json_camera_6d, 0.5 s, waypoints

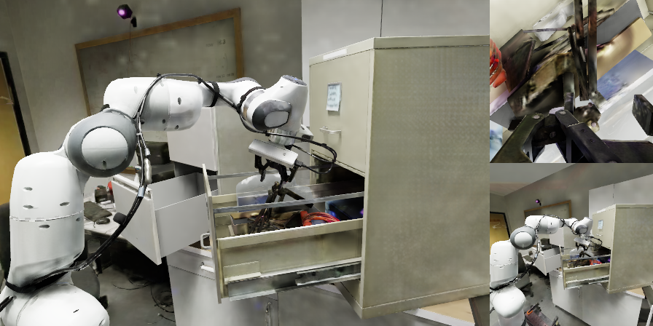R 88 63 936, -12 81 57, -87 -36 34, 60. Camera 662, -6 -97 -24
{"arm": {"position": [0.088, 0.063, 0.936], "rotation": [-0.482, 0.456, -0.748, -0.869, -0.362, 0.338], "gripper": 0.060}}

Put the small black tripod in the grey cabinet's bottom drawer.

{"arm": {"position": [0.088, 0.060, 0.942], "rotation": [-0.448, 0.467, -0.762, -0.878, -0.392, 0.275], "gripper": 0.060}}
